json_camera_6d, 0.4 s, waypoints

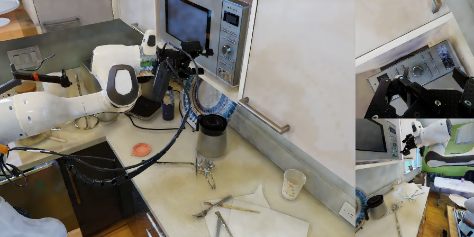R 95 -174 907, 96 -4 28, -23 47 85, 88. Camera 1032, 0 -80 -60
{"arm": {"position": [0.095, -0.174, 0.907], "rotation": [0.161, 0.881, -0.445, -0.227, 0.472, 0.852], "gripper": 0.088}}

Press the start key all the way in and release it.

{"arm": {"position": [0.082, -0.166, 0.904], "rotation": [0.161, 0.879, -0.449, -0.243, 0.476, 0.845], "gripper": 0.088}}
